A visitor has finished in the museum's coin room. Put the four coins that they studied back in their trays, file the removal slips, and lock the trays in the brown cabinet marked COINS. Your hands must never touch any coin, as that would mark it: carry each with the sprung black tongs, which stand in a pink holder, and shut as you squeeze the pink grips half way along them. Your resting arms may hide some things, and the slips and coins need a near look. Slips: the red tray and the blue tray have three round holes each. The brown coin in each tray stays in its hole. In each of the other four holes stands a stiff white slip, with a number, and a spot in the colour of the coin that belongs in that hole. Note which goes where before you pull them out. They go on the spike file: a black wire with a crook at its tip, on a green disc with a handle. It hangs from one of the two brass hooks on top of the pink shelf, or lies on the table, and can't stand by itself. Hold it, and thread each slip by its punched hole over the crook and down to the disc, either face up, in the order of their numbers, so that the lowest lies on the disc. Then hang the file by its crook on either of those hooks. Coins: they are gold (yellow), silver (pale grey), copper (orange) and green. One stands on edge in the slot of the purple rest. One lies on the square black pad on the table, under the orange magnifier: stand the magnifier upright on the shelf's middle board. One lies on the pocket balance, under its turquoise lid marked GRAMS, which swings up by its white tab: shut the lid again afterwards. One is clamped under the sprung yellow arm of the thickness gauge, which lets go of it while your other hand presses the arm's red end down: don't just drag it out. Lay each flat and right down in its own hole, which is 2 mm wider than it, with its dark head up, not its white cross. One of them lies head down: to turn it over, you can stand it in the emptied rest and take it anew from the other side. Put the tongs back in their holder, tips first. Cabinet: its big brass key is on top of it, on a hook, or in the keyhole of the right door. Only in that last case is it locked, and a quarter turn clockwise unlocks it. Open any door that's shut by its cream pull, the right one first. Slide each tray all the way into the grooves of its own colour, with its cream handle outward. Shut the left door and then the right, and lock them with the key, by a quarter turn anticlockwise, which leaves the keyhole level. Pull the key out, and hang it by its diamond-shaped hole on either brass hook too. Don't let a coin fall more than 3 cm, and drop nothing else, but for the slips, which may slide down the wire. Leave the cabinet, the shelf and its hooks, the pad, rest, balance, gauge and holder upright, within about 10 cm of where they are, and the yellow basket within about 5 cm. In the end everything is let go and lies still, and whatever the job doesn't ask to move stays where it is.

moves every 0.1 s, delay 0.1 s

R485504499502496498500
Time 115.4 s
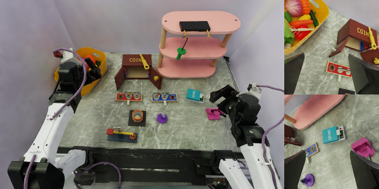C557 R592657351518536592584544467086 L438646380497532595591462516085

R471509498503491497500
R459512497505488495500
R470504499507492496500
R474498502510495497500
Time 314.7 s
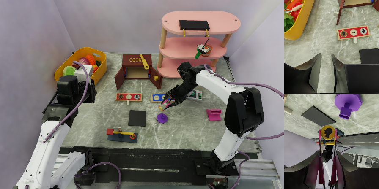C557 R529681352455589492565526429030 L444655358516550585599498483018

R490500522521487481500
R488506527522487481500
R487511529522488481500
R486513530523488481500
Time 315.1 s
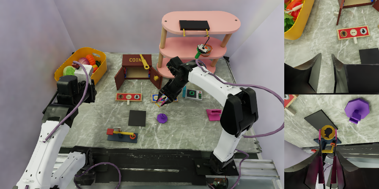C557 R524680356470595503578526443030 L444655358516550585599498483018

R483511533525488482500
R480508536528488483500
R476507538529488484500
R475506538530489484500
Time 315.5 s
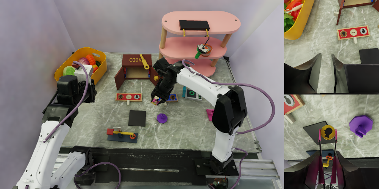C557 R517683360484597517588522459030 L444655358516550585599498483018

R472504539531490485500
R470503538532491486500
R467501537533492486500
R464499537534492487500
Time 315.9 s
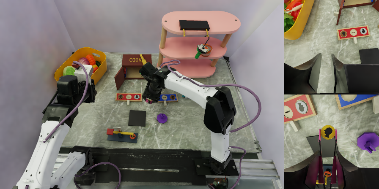C557 R508687365494593537595517475030 L444655358516550585599498483018

R462498537534493488500
R461498536535494488500
R460499534535495489500
R458500531536496490500
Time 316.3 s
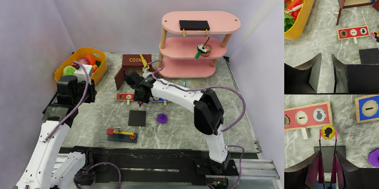C557 R497690368499582557599509489030 L444655358516550585599498483018

R460503526534497492500
R464503523532499494500
R470501522528501496500
R478500521524502497500
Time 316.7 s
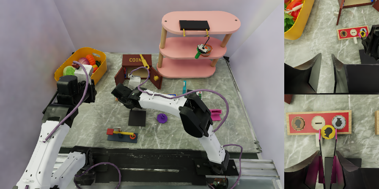C557 R485695369499567574600503498030 L444655358516550585599498483018

R487502520519504497500
R493503518515504498500
R497504516512504498500
R498505514510504498500
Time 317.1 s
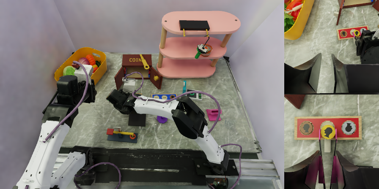C557 R482697371500559580600502499030 L444655358516550585599498483018

R500507512509503498500
R501510510508503497500
R501511509508503497500
R500509510508503497500
